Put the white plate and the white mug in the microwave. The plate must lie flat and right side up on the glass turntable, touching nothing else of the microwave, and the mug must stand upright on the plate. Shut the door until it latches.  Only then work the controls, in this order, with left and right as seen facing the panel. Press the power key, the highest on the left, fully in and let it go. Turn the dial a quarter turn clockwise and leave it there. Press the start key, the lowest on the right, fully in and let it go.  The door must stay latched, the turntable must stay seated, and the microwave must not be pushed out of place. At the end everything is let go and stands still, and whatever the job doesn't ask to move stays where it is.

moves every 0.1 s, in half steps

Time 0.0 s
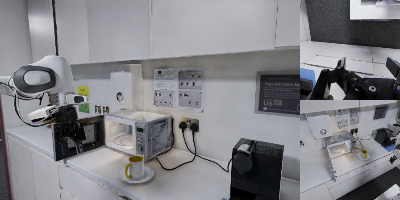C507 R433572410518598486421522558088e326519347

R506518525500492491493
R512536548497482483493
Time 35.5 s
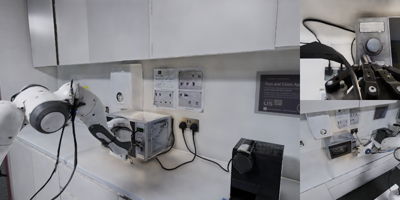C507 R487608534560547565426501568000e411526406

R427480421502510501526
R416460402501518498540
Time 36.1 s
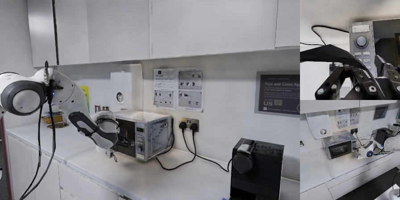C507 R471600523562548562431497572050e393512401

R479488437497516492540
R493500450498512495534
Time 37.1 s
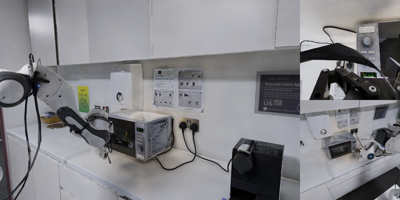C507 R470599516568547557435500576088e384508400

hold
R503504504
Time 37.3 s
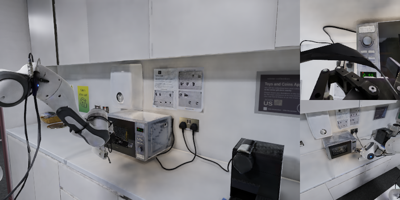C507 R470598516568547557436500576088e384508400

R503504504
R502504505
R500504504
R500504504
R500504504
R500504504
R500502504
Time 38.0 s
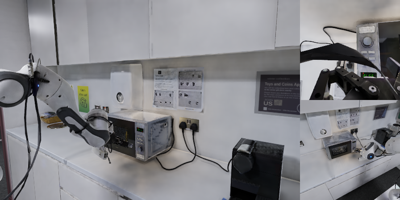C507 R470599516567547557436500577088e384508400

R502500505
R502498505
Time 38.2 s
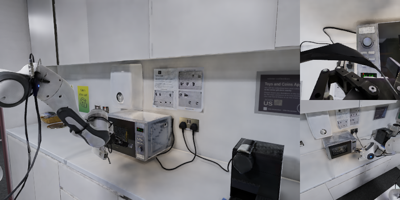C507 R469599516567548557436500577088e384508400

R502498505
R500496504
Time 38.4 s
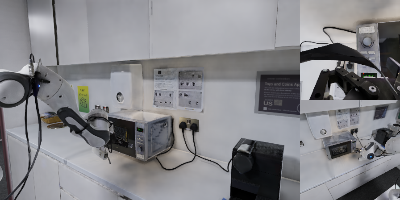C507 R470599516567547557436500577088e385509400

R501498503
hold
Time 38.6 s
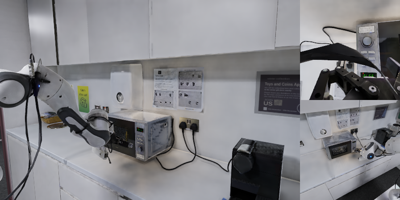C507 R470599516567547557436500577088e385509400

hold
hold
hold
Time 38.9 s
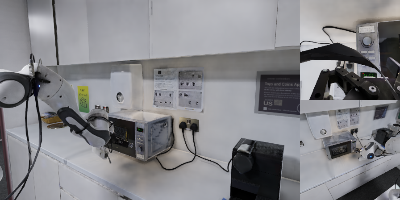C507 R470599516567547557435500576088e385509400

hold
hold
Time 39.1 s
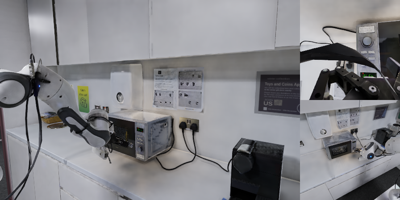C507 R470599516567547557435500576088e385509400

hold
hold
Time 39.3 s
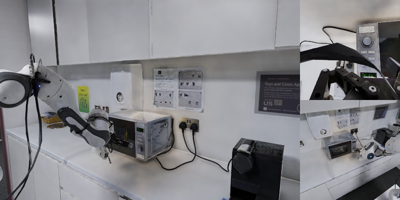C507 R470599516567547557435500576088e385509400

hold
hold
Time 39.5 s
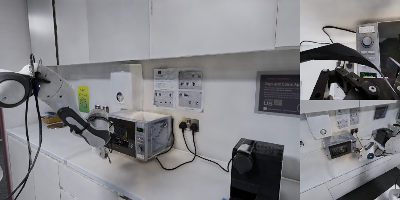C507 R470599516567547557435500576088e385509400

hold
hold
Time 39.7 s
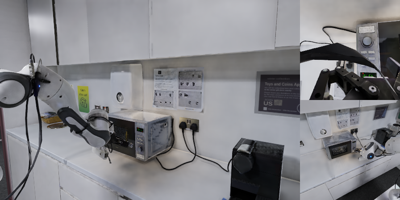C507 R470599516567547557435500576088e385509400

hold
hold
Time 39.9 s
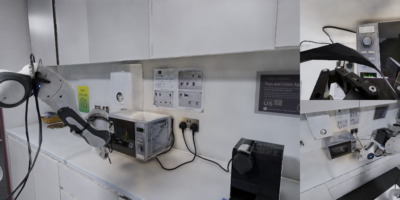C507 R470599516567547557435500576088e385509400

done
